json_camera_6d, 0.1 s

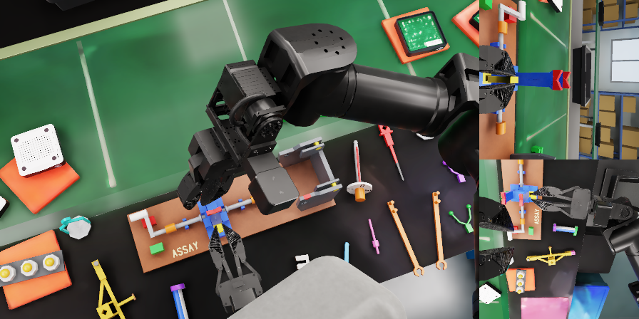R -68 68 813, -33 58 75, -83 21 -52, 21. L -39 148 1048, -30 -80 51, 95 -31 8, 10. Camera 1142, 0 -29 -96
{"right": {"position": [-0.068, 0.068, 0.813], "rotation": [0.456, 0.790, -0.410, -0.828, 0.208, -0.522], "gripper": 0.021}, "left": {"position": [-0.039, 0.148, 1.048], "rotation": [-0.089, -0.510, -0.855, 0.948, -0.306, 0.084], "gripper": 0.010}}

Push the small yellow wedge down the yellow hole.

{"right": {"position": [-0.068, 0.069, 0.813], "rotation": [0.458, 0.789, -0.410, -0.827, 0.209, -0.523], "gripper": 0.022}, "left": {"position": [-0.041, 0.145, 1.052], "rotation": [-0.088, -0.510, -0.856, 0.948, -0.306, 0.085], "gripper": 0.000}}
